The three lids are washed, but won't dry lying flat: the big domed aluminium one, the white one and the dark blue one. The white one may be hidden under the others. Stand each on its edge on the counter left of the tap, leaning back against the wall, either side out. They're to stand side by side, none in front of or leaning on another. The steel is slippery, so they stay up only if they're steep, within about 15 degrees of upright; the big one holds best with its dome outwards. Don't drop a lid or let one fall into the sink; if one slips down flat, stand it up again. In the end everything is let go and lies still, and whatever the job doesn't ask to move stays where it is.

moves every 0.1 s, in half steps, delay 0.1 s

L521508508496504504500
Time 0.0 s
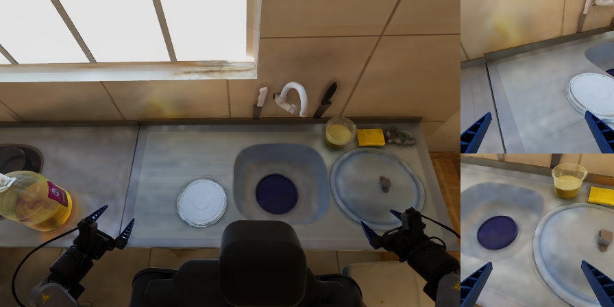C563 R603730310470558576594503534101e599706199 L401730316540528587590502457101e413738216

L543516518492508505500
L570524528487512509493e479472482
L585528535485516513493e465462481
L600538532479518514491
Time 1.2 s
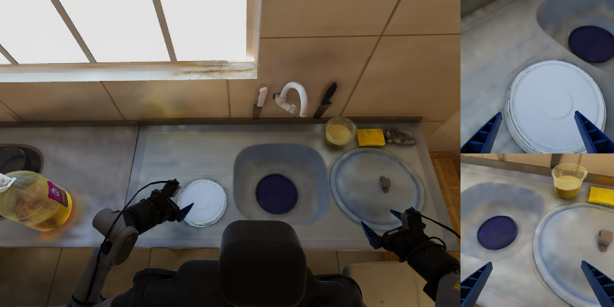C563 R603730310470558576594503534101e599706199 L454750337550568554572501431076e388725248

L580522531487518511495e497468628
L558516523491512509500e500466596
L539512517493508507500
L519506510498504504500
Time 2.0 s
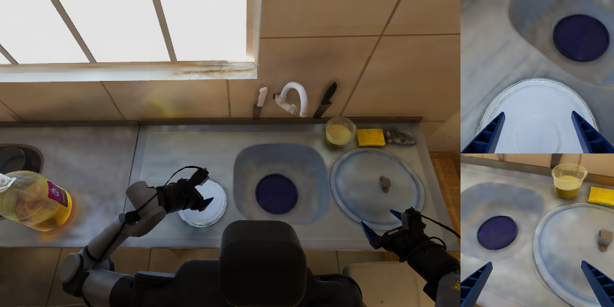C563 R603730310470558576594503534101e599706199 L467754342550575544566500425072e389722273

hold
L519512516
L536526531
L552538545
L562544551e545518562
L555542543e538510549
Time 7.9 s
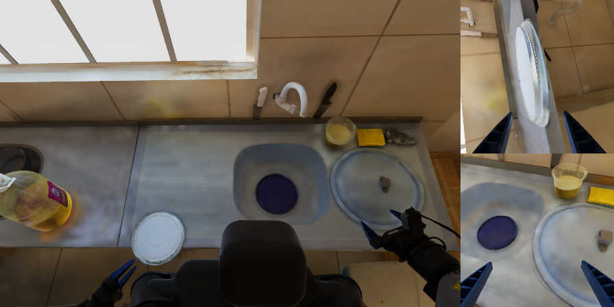C563 R603730310470558576594503534101e599706199 L407765282553532579482595473052e423720193

L522512526500502500495
L518510526500500500494
L518508526500500500495e490490499
L511504515502500500460e488486499
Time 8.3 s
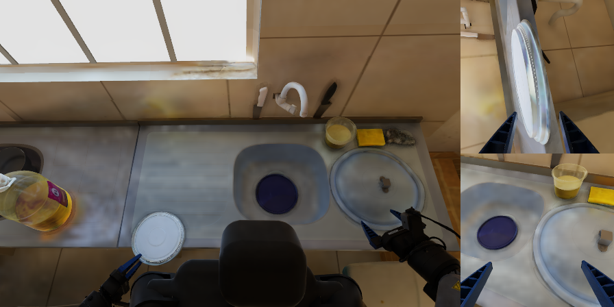C563 R603730310470558576594503534101e599706199 L410768287553533578482594473044e422719194

L506502501500502500460
L500502498500500500472
L500502498500500500479
L500502498498500500479
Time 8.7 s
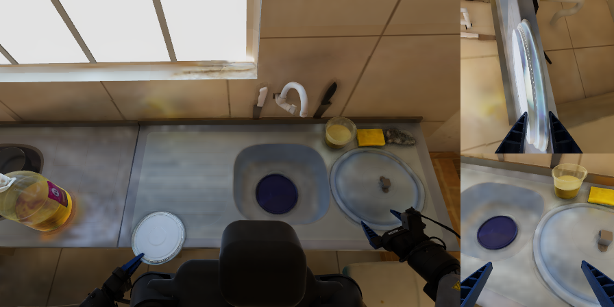C563 R603730310470558576594503534101e599706199 L412768288553532578482595474021e421718193

L500500498498500500479
L500502500
L498502500
hold
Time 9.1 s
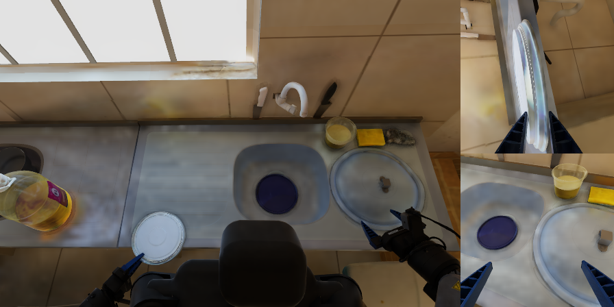C563 R603730310470558576594503534101e599706199 L412768288553532578482595473021e421717193

hold
L500472502
L500444504
L501422510
L503418514502502500481
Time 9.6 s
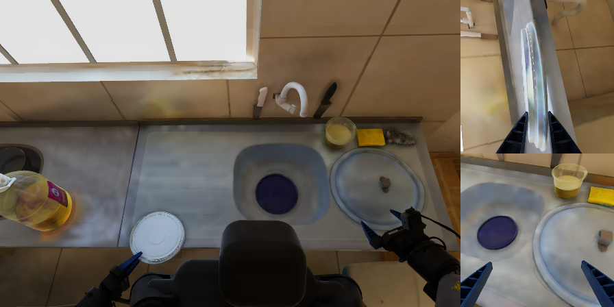C563 R603730310470558576594503534101e599706199 L412761289553533578482594472019e420714192

L512434547498512500482
L520450576494518499484
L531464605492526501484
L534478619490528501484
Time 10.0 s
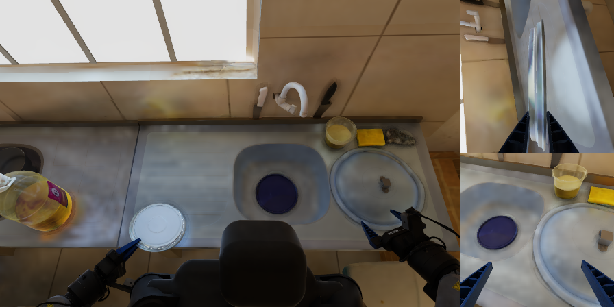C563 R603730310470558576594503534101e599706199 L414750300559536572480593469017e409709197

L540482626492530499490
L538484626490530497490
L538482626488528501490
L540478624490524503490e438492661
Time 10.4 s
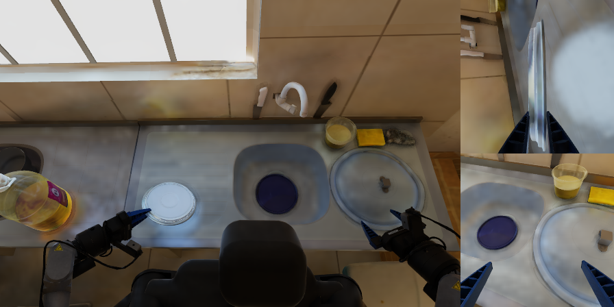C563 R603730310470558576594503534101e599706199 L420747325572542555474590465017e386707222

L548472620487516507490e459480649
L554466619487510513490
L561456613486502521490
L563454608482496525490
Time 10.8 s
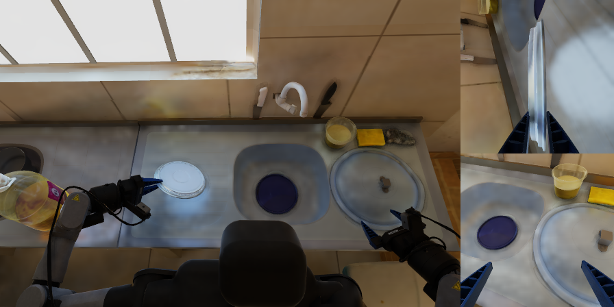C563 R603730310470558576594503534101e599706199 L429743350572553544465583457017e378700252

L568452594484492527490
L547464562492492519490
L553458563494494520490
L539476543491494513490
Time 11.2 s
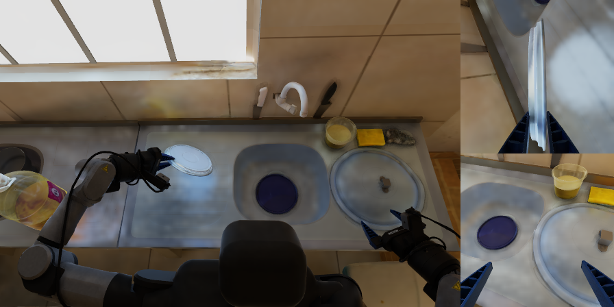C563 R603730310470558576594503534101e599706199 L438737367559569542456571445017e381689274

L566460556493484513490
L581470567484468521490
L609462565486466521490
L608470553489462517490
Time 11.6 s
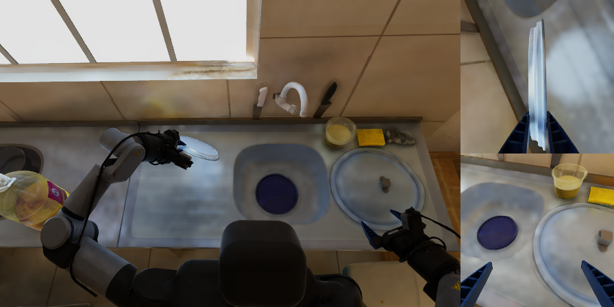C563 R603730310470558576594503534101e599706199 L450732379540581543460558429016e391688293

L603480539491460513490
L602486531491458513490
L598490526491458511490
L596490524491460511490e638454552
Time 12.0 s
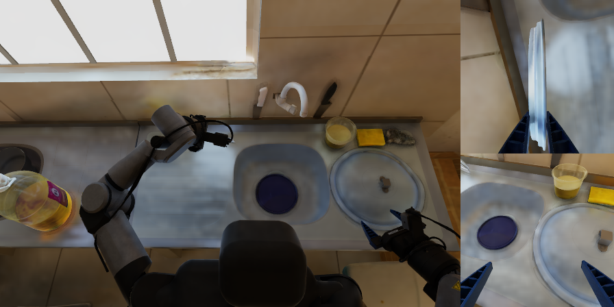C563 R603730310470558576594503534101e599706199 L469730388516587546481548415016e414684312

L573492518493468509490e616452530
L553490514497476508490
L528496504498488504490
L514498497
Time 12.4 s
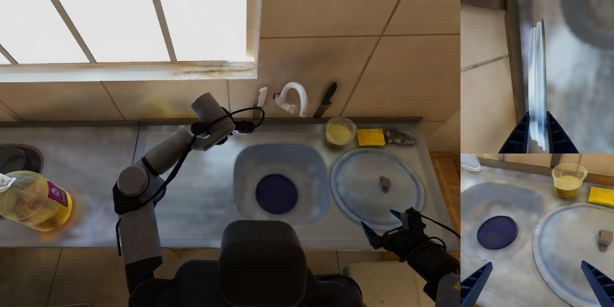C563 R603730310470558576594503534101e599706199 L483728392501590544498544410016e436677319

L502500496
L504500496
L504500496
L504500496
L504500496
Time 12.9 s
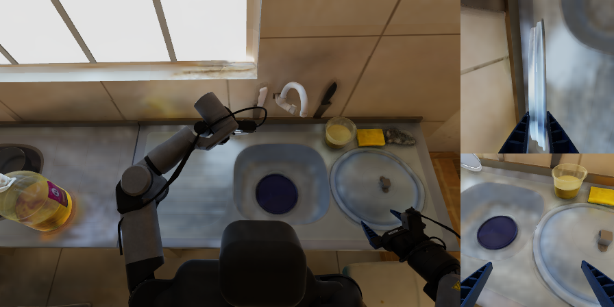C563 R603730310470558576594503534101e599706199 L482728392501590544499544410016e438677319

hold
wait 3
L501504516496500500490
L499508532494500499490
L499510538494498499490
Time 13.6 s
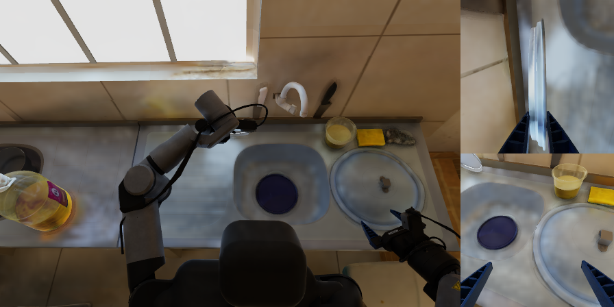C563 R603730310470558576594503534101e599706199 L483729394501591542497542409016e440677319

L499508536494498499490
L500510522e538486497
L499510510e512488497
L491506509500498502514
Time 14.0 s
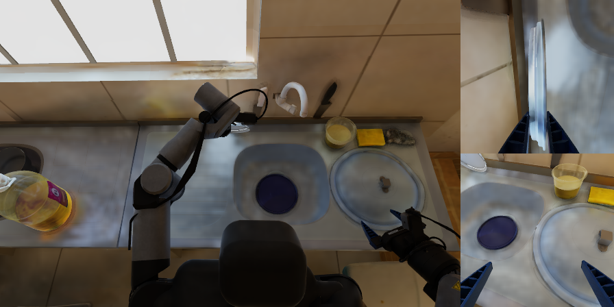C563 R603730310470558576594503534101e599706199 L484731400502592539498539408017e450676319

L493502509498498500509
L499492516506500501512
L500480526516500499505
L499476538526500500500
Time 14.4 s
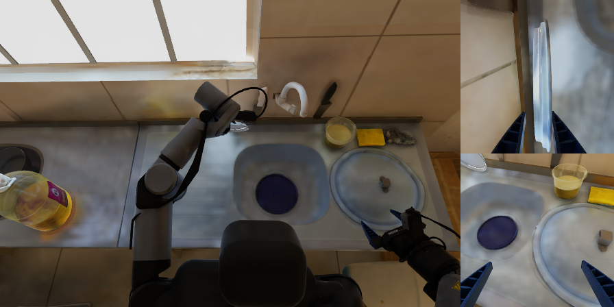C563 R603730310470558576594503534101e599706199 L483730403501591542498542409028e451675319

L496478544530500499500
L496484546532500499500e460492499
L492488547532500501500e468494497
L492492544530500503500
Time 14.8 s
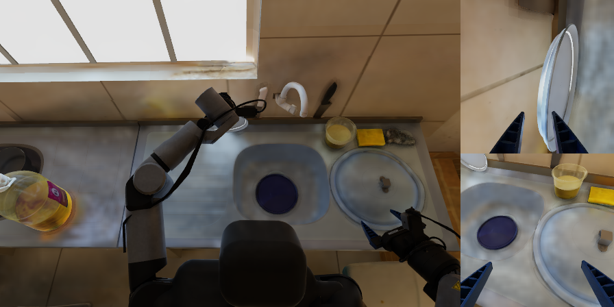C563 R603730310470558576594503534101e599706199 L484725412502579562499562421029e443674319

L496496542528500500500
L495504532520500502500
L494504524516500501500
L497502514508500499500
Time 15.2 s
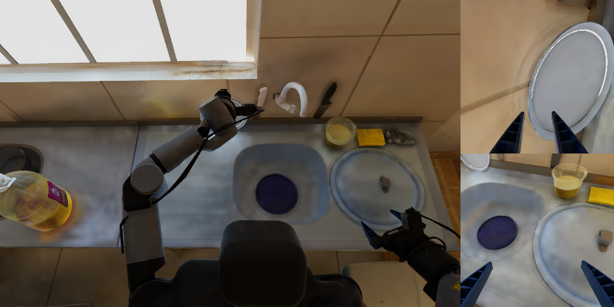C563 R603730310470558576594503534101e599706199 L484724420502566575498575434029e440676319

L496506504
L494502501
L496502502
L496502502
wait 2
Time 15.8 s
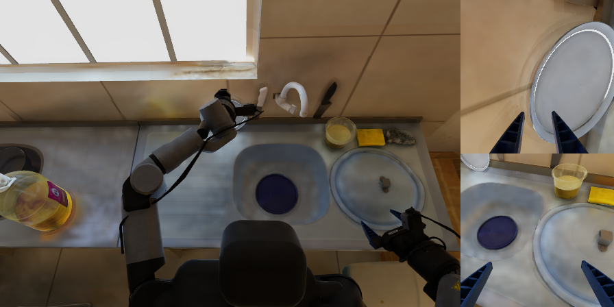C563 R603730310470558576594503534101e600706200 L483724421502565576498576435029e439676319

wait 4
R486508519504486502493 L500480478
R471518540508472505493 L500462456
R455526560509458507486 L501450438498498498506
R446530572511450509489 L500452430496494496506
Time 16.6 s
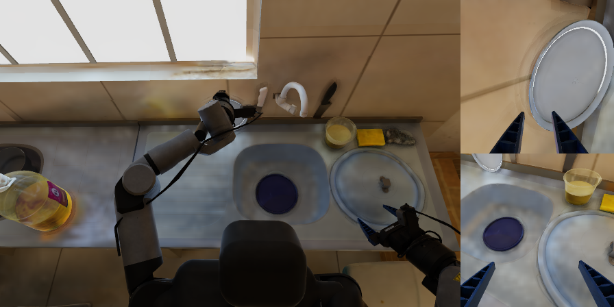C563 R599733315459555573588503547093e604709206 L482720415501565576500576435030e436673318

R441534577511446509484 L496474425487482487508
R441534577511446509488 L495498421476472478505
R433540581506446502484 L492516425472466474507
R427546582502448494489e540480650 L492520431472464472506
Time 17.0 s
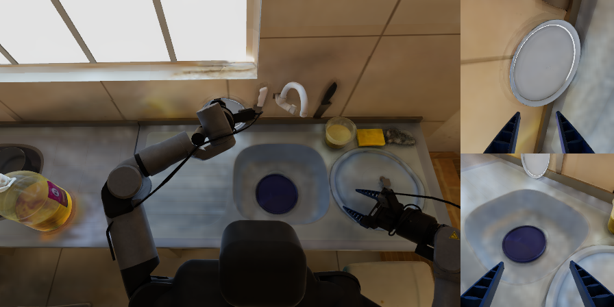C563 R588741330431547555563502577073e615713229 L481717399498574567521566427039e431668316

R421550576498454482488e529464639 L490526433470466471508
R424556566492462471492 L487528435470466473505
R421556558489468461492 L488528433470464473507e479484488
R419554553486474455500 L490528433470464471505e473482486
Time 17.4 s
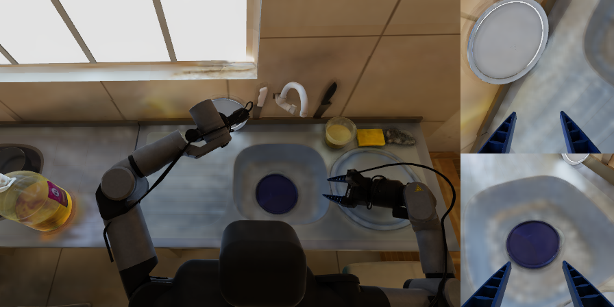C563 R571755345428564528535499594056e618709260 L479724383501589545557537427049e427667314

R418552547488476453495 L487526441472464474507
R418552545488476451500 L491532441472464474505
R433558535490476453500e444488614 L495540443470466473505
R451562528492476455500e439486599 L498542450470466473500e471504490
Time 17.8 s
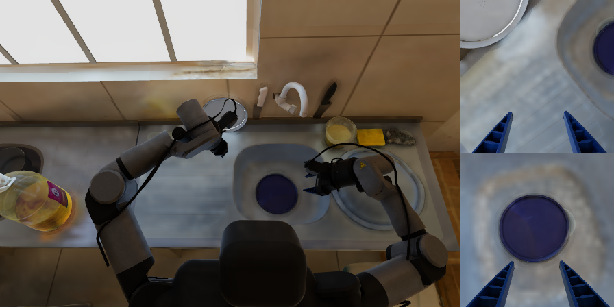C563 R558767352449585512522499598052e612707280 L477729372508595530578512439056e422667312

R479570514494476455500 L504548458470464471500e473506490
R486572505496476457500 L501550462470464473500
R494558499497482468500 L505556464468464473500
R494544499496486476500e467490535 L509558469468464473500
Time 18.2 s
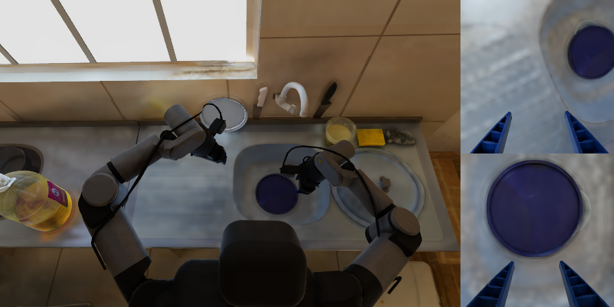C563 R554783355479598502504499600052e600707296 L478740362525596511592479466057e415672311

R500522502497494488500e484478523 L510556475472464474500
R500504502 L510554475474466474500
R504498502 L508542479480476480500
L505530482483484487500
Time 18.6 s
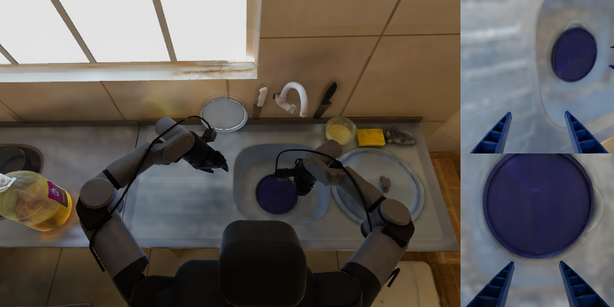C563 R554785355484599500501500600052e597705299 L480749358540592502591461491057e410678310

Re504482504 L505514490491492493500
Re504482504 L500506498
R504498502
hold
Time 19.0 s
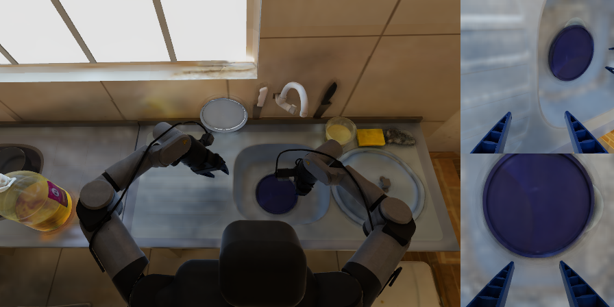C563 R555785355484599500501500600052e598703300 L480752357544590499590456498057e409681309

hold
hold
hold
hold
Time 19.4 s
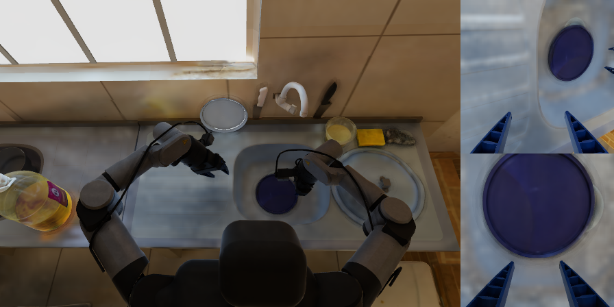C563 R554785355484599500501500600052e598703300 L481752357544590499590456498057e409681309

hold
hold
R516522501501500488500
R532544503500500478500
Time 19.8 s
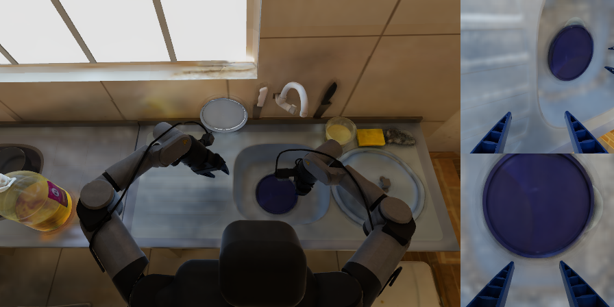C563 R556787355488599501502499600052e596704301 L481752357544590499590456498057e409681309

R532558499498498474500
R532560499498500472500
R518552498498498480500e470508518
R504542498499498488500e477502516
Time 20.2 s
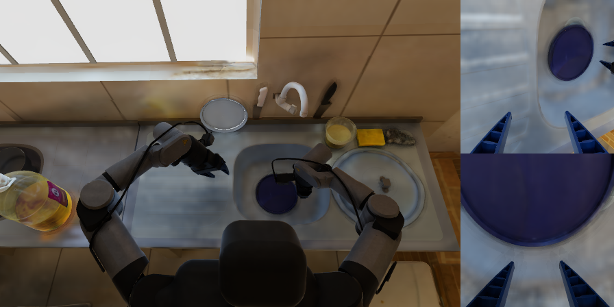C563 R562797355504600500502500600052e592707303 L481752357544590499590456498057e409681309

R496530502501500492500
R486524499
R476514500
R470506499
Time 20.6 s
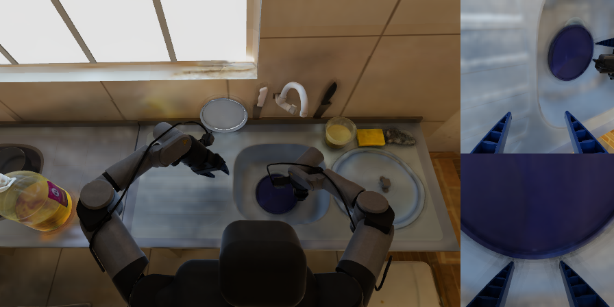C563 R561803355509600500502500600052e588708305 L481752357544590499590456498057e409681309

R462500501
R458500500e472492518
R462500501e475490516
R470498501
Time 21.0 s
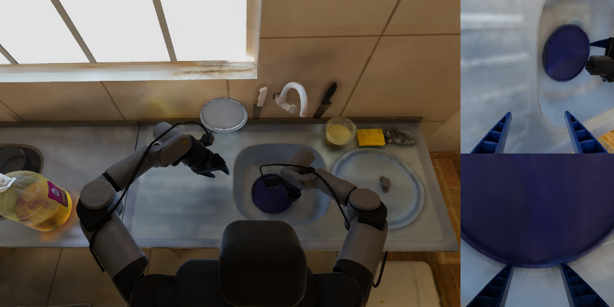C563 R553803355509600500502500600052e583708308 L481752357544590499590456498057e409681309

R474500502
R478502500
R480500498
R480500498
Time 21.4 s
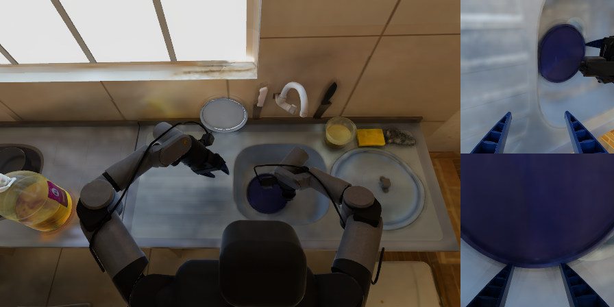C563 R549803356508600500502500600052e580707309 L481752357544590499590456498057e409681309

R486500501e487490509
R494500499e491490507
hold
hold
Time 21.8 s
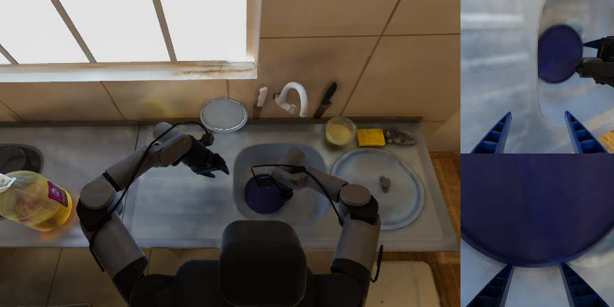C563 R547803356509600500502500600052e579706310 L481752357544590499590456498057e409681309

hold
R492500499
R486500501
R482502500
R482502498
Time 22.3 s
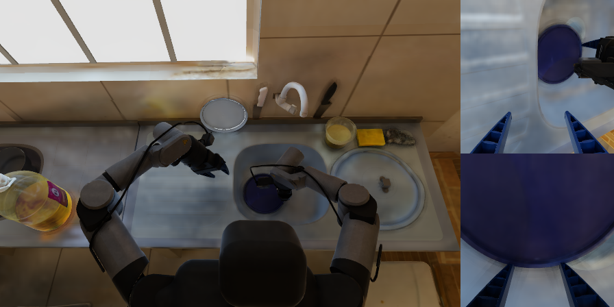C563 R545803356508600500502500600052e578707311 L481752357544590499590456498057e409681309

R482500498
R482500500
R490500501e487490507
Re494490505
